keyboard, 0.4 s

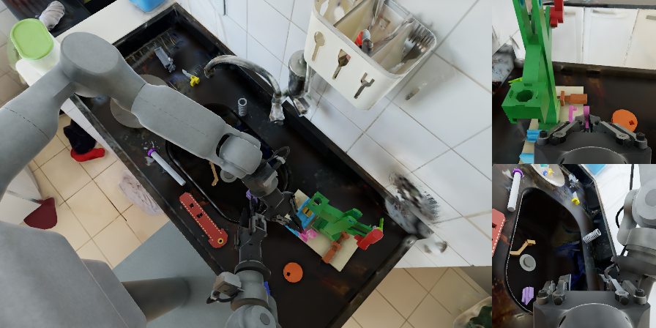R 9 763 157, -1 48 88, 54 -74 41, 43. L 147 810 103, 59 62 -51, -65 -1 -76, 8. Camera 1080, 0 94 34, 100 0 0

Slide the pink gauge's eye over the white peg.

L> d2 f1 w3 x8
